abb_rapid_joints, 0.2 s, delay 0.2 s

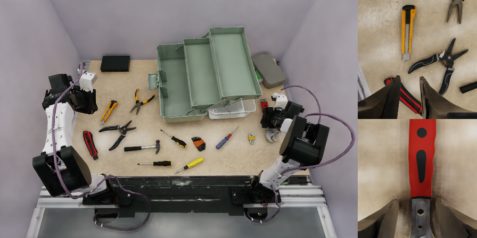R joints -25 98 41 9 -19 -20, 352 -435 20, 70 1 -71, 1 -100 -1, 50. L joints 20 81 69 -42 22 28, 337 377 184, 61 -17 -77, -27 -96 0, 28. Camera -161 15 972, 48 -1 -88, -1 -100 0
T_ROB_R: MoveAbsJ [-24.7,98.4,41.1,8.6,-18.5,-20.4], vmax, fine, tool0;
T_ROB_R: g_MoveTo 49.9;
T_ROB_L: MoveAbsJ [20.1,81.0,68.6,-42.0,21.7,27.8], vmax, fine, tool0;
T_ROB_L: g_MoveTo 27.8;

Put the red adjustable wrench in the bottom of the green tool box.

T_ROB_R: MoveAbsJ [-24.8,98.4,39.7,10.2,-17.6,-19.8], vmax, fine, tool0;
T_ROB_R: g_MoveTo 0.0;
T_ROB_L: g_MoveTo 28.1;
